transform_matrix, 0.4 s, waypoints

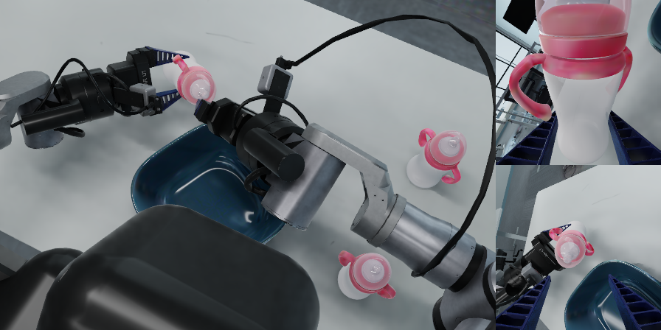R 398 137 211, 41 64 -64, 22 -76 -61, 80. L 479 257 108, 72 -63 -29, -60 -36 -71, 60. Camera 90 -62 1037, 28 14 -95, 44 -90 0
right matrix: 0.884 0.223 0.411 0.398 -0.109 -0.757 0.645 0.137 0.455 -0.615 -0.644 0.211; gripper: 0.080
left matrix: -0.348 -0.602 0.718 0.479 -0.683 -0.361 -0.634 0.257 0.642 -0.712 -0.286 0.108; gripper: 0.060

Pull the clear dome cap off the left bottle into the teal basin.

right matrix: 0.876 0.204 0.437 0.402 -0.137 -0.764 0.631 0.145 0.463 -0.612 -0.641 0.210
left matrix: -0.365 -0.599 0.712 0.480 -0.687 -0.342 -0.641 0.253 0.628 -0.724 -0.287 0.109; gripper: 0.019
